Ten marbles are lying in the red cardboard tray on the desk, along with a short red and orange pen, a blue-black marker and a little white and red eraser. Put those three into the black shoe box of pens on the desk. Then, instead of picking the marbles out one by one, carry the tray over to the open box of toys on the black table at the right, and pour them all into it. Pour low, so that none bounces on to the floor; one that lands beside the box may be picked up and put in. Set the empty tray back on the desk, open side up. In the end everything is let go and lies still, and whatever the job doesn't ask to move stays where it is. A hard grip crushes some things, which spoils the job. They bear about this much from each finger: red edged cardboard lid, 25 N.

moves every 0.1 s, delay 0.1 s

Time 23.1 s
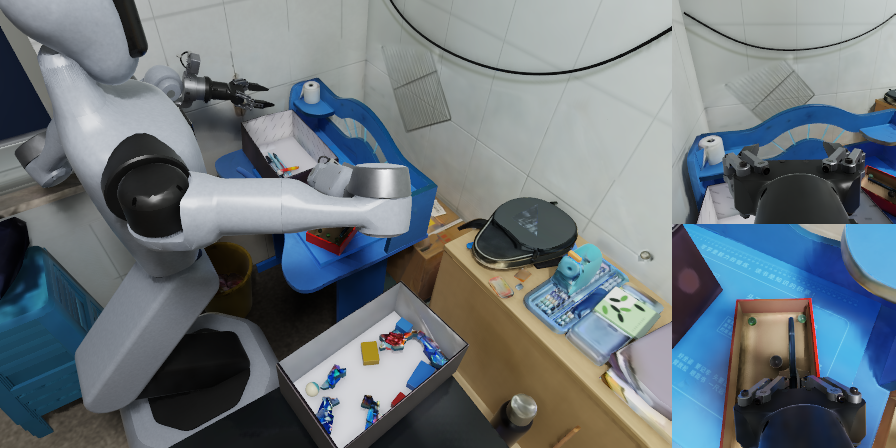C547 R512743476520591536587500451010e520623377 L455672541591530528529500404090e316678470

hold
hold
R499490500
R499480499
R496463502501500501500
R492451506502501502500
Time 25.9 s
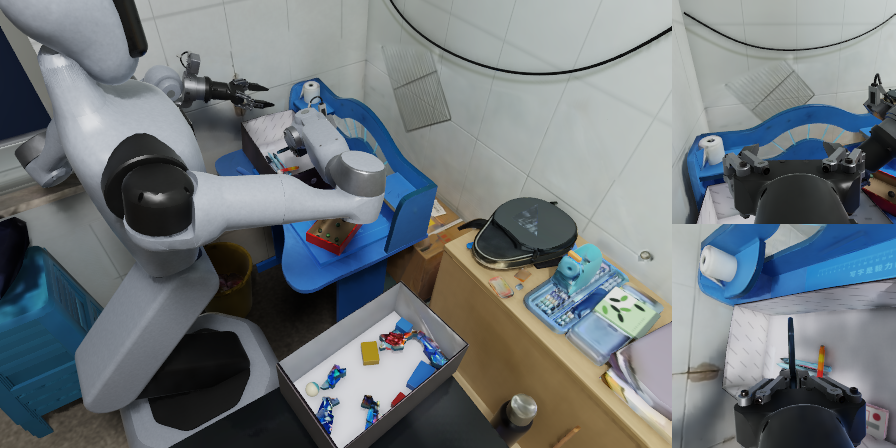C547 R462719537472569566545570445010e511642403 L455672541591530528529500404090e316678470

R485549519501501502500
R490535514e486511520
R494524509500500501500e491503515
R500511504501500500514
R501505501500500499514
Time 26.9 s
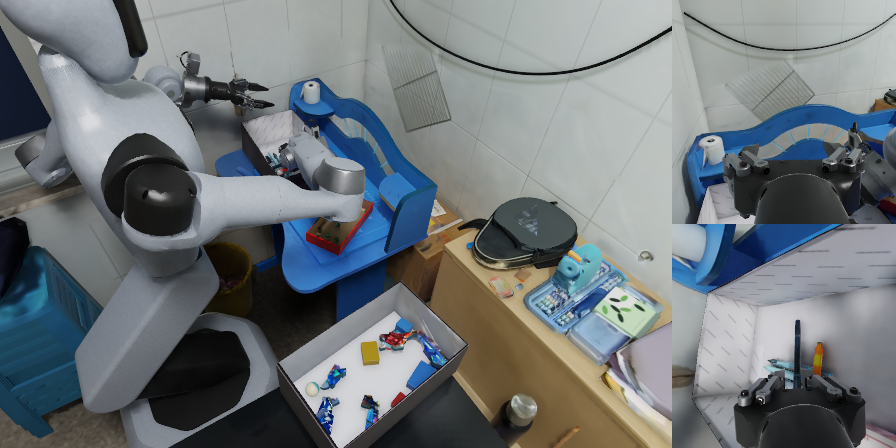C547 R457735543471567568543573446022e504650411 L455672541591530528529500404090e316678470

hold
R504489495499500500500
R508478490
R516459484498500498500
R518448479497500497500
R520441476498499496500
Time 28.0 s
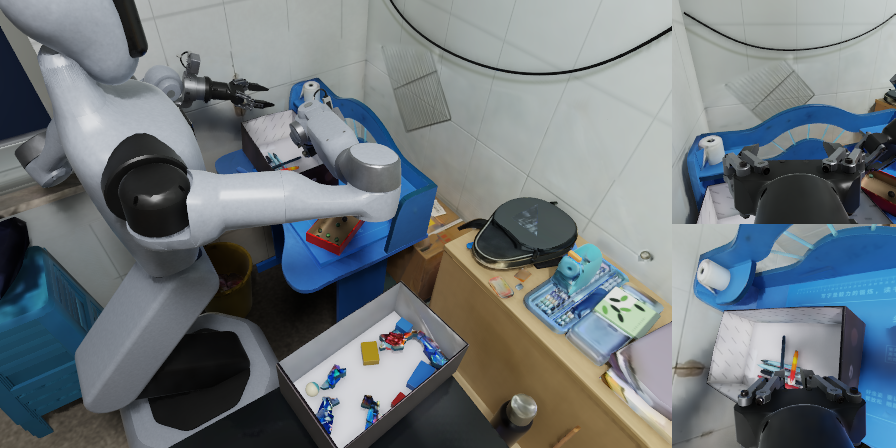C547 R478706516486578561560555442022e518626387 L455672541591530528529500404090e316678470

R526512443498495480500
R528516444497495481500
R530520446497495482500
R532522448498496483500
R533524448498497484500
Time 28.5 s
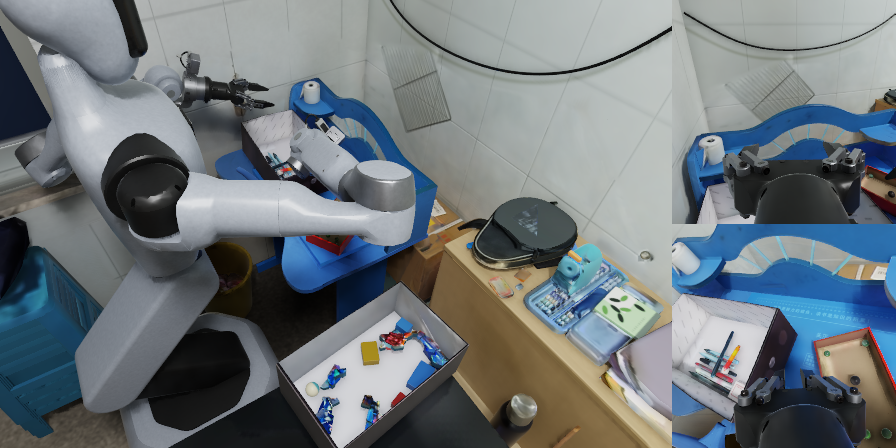C547 R495714488510581558579529446022e520620367 L455672541591530528529500404090e316678470

R533525450497497485500e497492467
R532524453497496486500e496494470
R532523454498497486500
R525519464498498490500
R515515473498498493500
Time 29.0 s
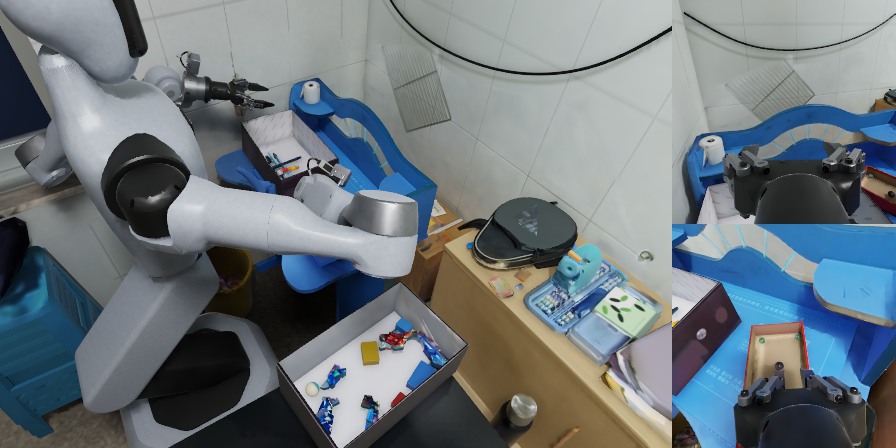C547 R511724468526578557586507450022e519618353 L455672541591530528529500404090e316678470

R507507488499499496500
R502503495
hold
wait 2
R504509508
R507520516
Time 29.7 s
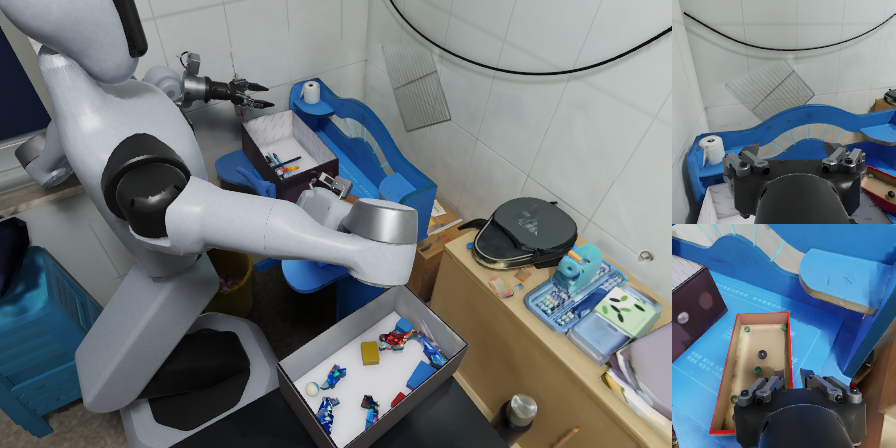C547 R514728464529578556587502451022e518620352 L455672541591530528529500404090e316678470

R512528521
R514531523
R513524518501501500495
R509517511500501500495e502501523
R505508505500500500493e502493518
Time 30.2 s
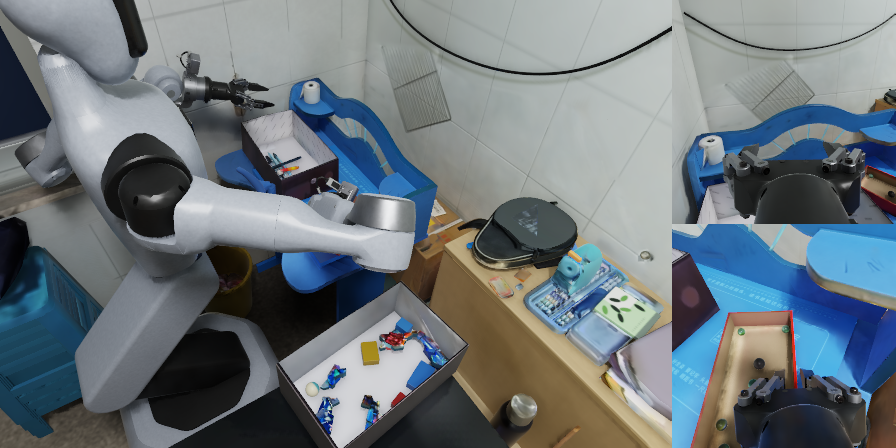C547 R518741473529578556587503450019e520625362 L455672541591530528529500404090e316678470

R503502502500499499493
R504500499500500499493
R502500500500500500494
R502500500500500500495
R502499500500500500495
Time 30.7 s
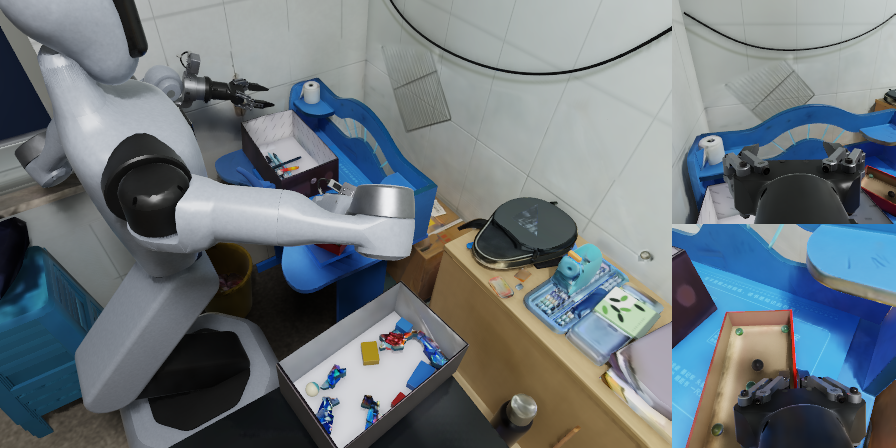C547 R518741473529577556587503451008e520624366 L455672541591530528529500404090e316678470

R501500500500500500495
R500500500500500500495
hold
hold
hold
R500500500500500500506
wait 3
R500494500
R500487499
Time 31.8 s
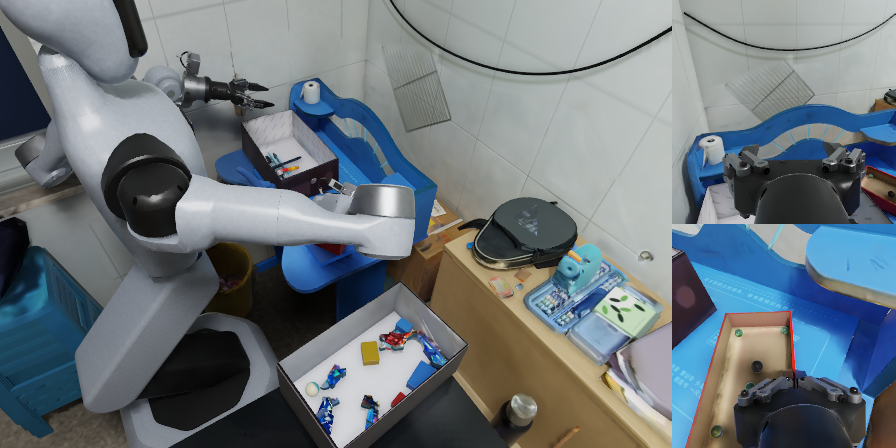C547 R519741473529578556587503451004e520623364 L455672541591530528529500404090e316678470

R493477495
R485472490
R480473489
R480478489e498486489
R488488494
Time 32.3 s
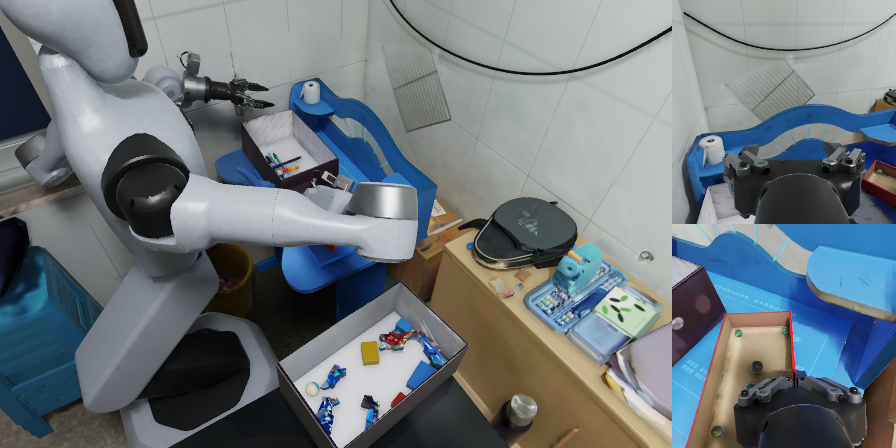C547 R514731469529577556587503451004e520618360 L455672541591530528529500404090e316678470

R495495499
R500498500
R500498501
R500498501
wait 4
R499496502500494499500
R498492504500487499500
R499488505500480499500
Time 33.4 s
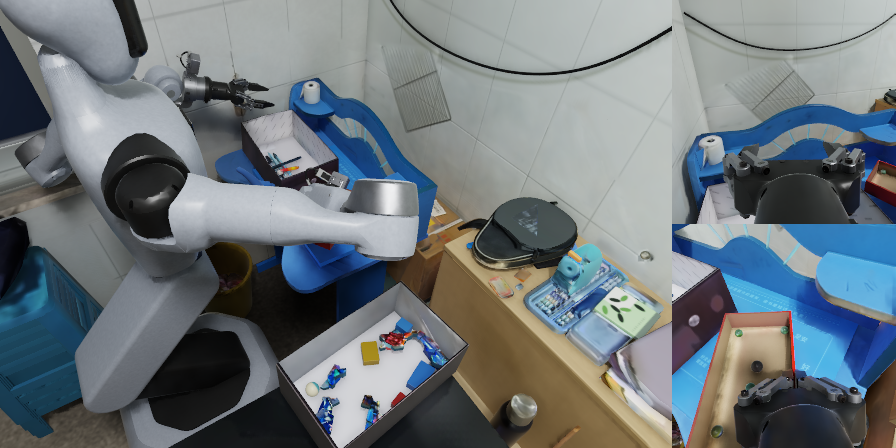C547 R510727469524577559592503460004e519613357 L455672541591530528529500404090e316678470

R501486506501477498500
R504484504501477498500
R503485501500477498500
R511479486499477497500
R516474472497477497500
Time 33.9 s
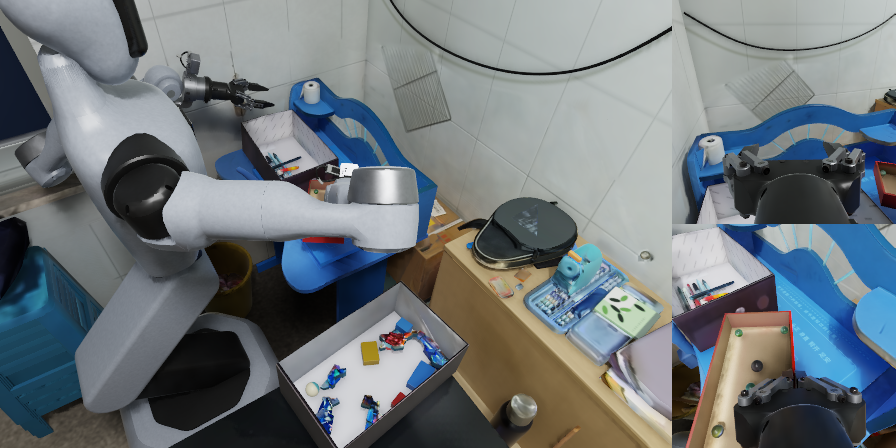C547 R508718470496576565600501504004e516603350 L455672541591530528529500404090e316678470

R525471458496483498500
R527471451496486498500e481484457
R528473446496490498500e479490454
R527474447496493499500
R526474447496494499500
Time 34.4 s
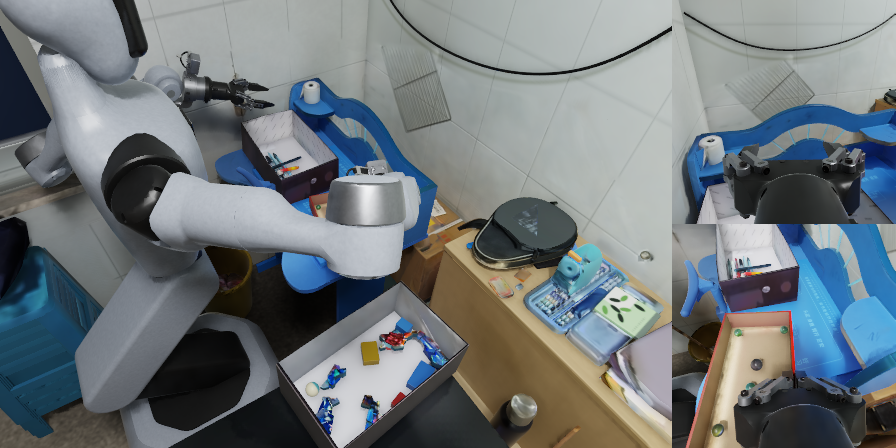C547 R518704446482580557595500530004e507594333 L455672541591530528529500404090e316678470

R527475446496495498500
R526476446496496498500
R525476447496497499500
R526477446496497499500e478509469
R526477446496498498500e479512470
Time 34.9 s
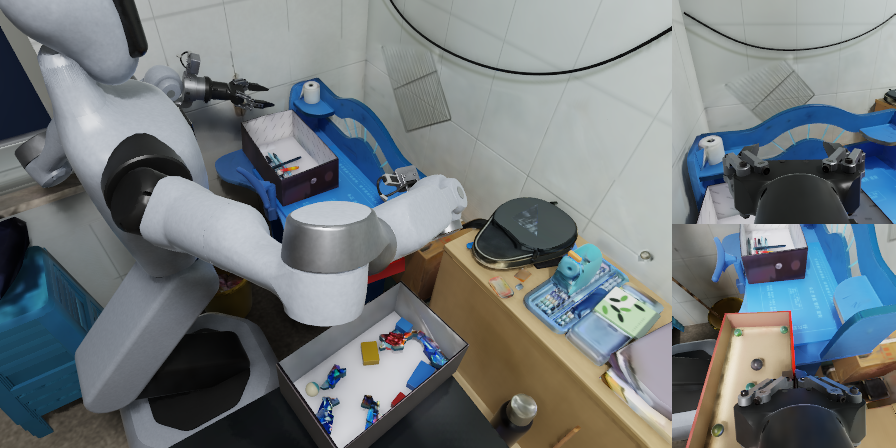C547 R529692418478585548592501540004e496593317 L455672541591530528529500404090e316678470

R525476447496498497500
R524475447496497496500
R524477445496497495500
R523477444496497494500
R521477444495497492500
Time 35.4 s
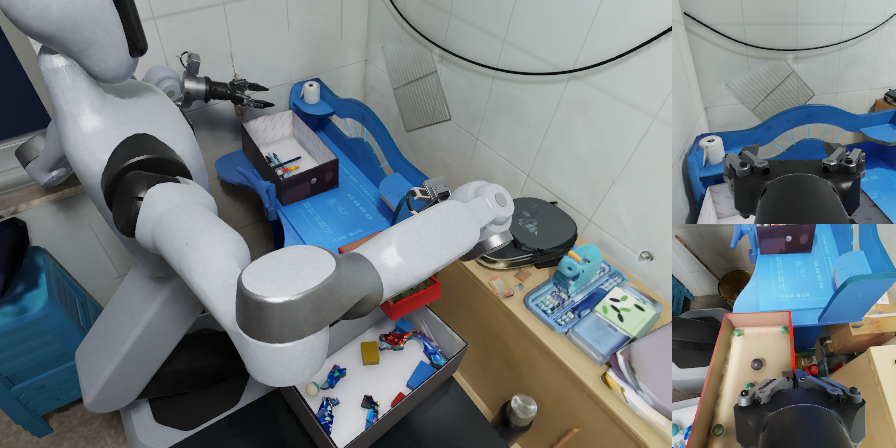C547 R540681390482590539589498546004e486598304 L455672541591530528529500404090e316678470

R520477444495497491500
R516479446495496487500e472513478
R515480445494496482500
R506485452494494478500e446460483
R502488455493494474500e432438488
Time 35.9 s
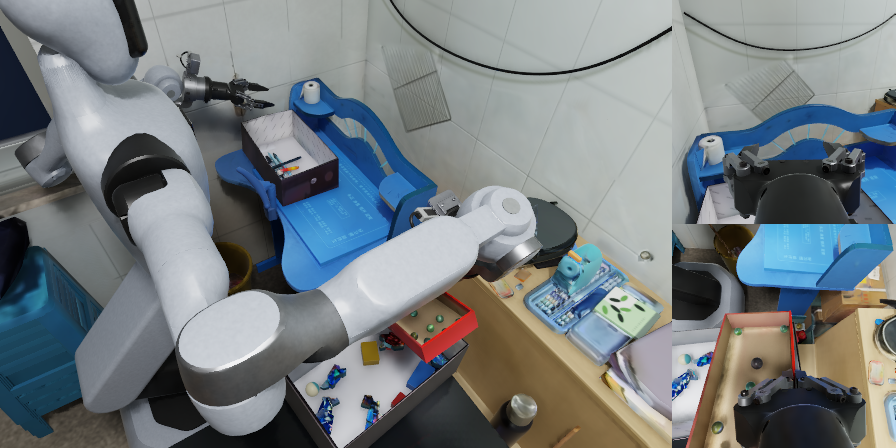C547 R548672366501595530582482554004e471599296 L455672541591530528529500404090e316678470

R494494460494492473500e426441492
R486501470495490476500e431459495
R484508487497488481500
R487508496498486483500
R488509501499484484500
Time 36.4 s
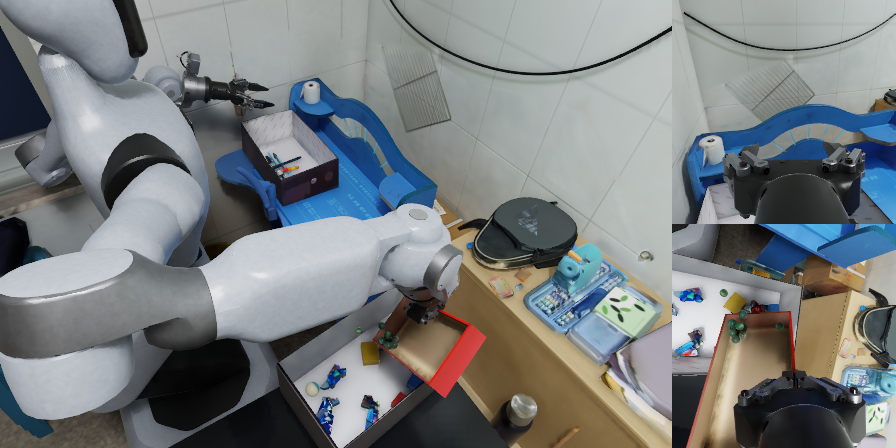C547 R547670355537589528556455570004e444581293 L455672541591530528529500404090e316678470

R489509504500483485500
R489511508500482487500
R490512509500481487500
R490512512501480488500
R490512512501480489500
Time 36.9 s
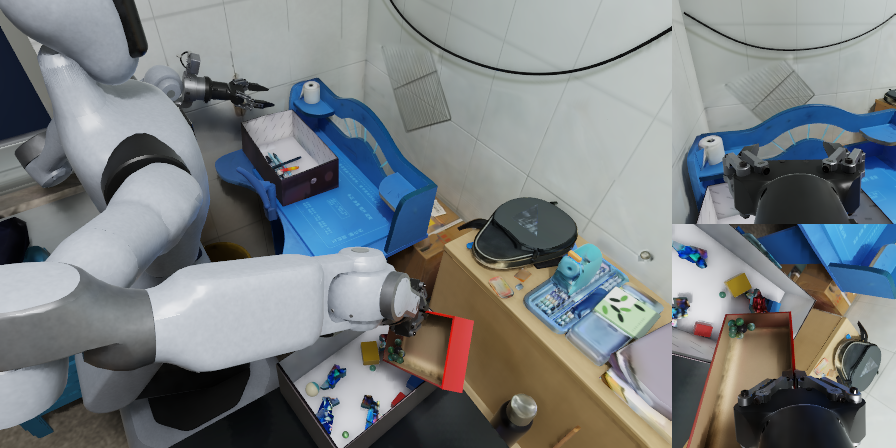C547 R543674358547578541519446582004e433583291 L455672541591530528529500404090e316678470

R491512513500481489500e497503499
R491513513500482489500e501500500
R489514511500483488500
R489514509501485487500
R487512508502488485500
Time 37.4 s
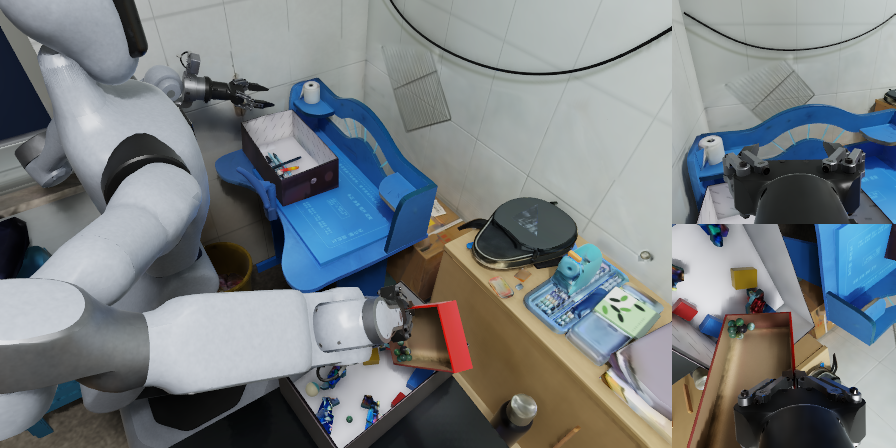C547 R538680366547566559474447581004e430586290 L455672541591530528529500404090e316678470

R485512506503490484500
R482511500504496484500
R483509495505502484500e490495503
R482507492506506486500e491494503
R480508490506507488500
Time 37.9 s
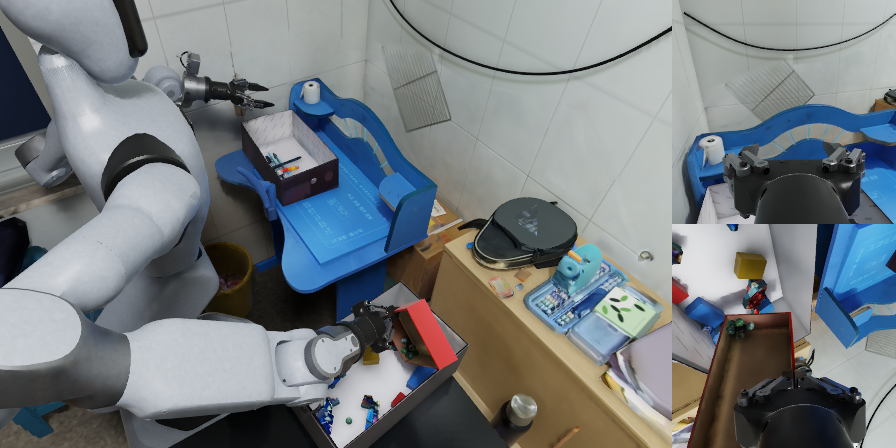C547 R531684366561545565454453575004e426588289 L455672541591530528529500404090e316678470

R480506486506505487500
R481503485506503484500
R484502482504497483500
R484502483502491484500
R490500481498487484500e487529493
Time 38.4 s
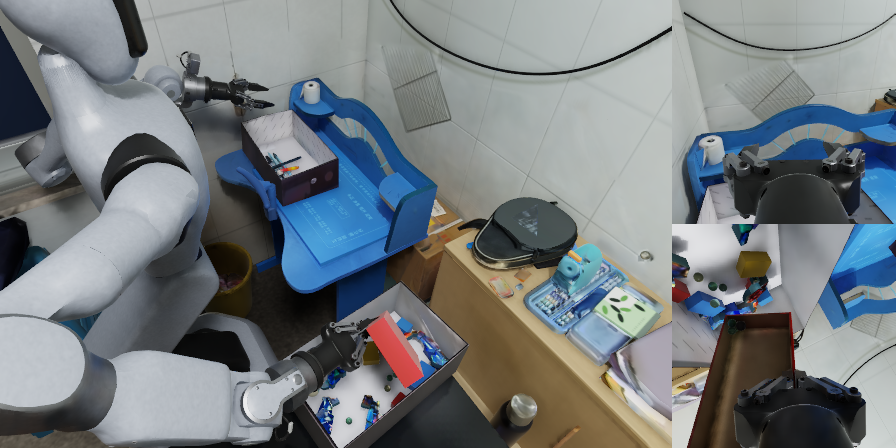C547 R522683360568519571439461569004e423593288 L455672541591530528529500404090e316678470

R492499482496484485500e484531494
R496496482496484485500
R496497483496484486500
R497498486496487489500e497524496
R499499488497490492500e491525498
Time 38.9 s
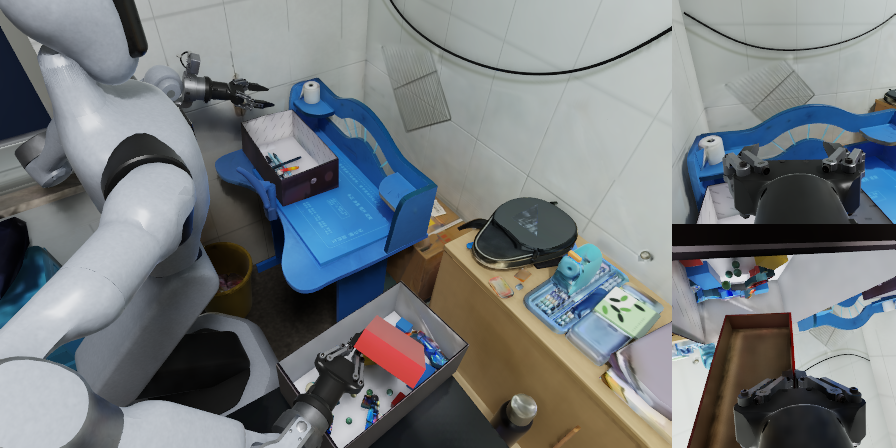C547 R517681355549510586416480550004e422604285 L455672541591530528529500404090e316678470

R501499493499496496500
R502501496
hold
hold
hold
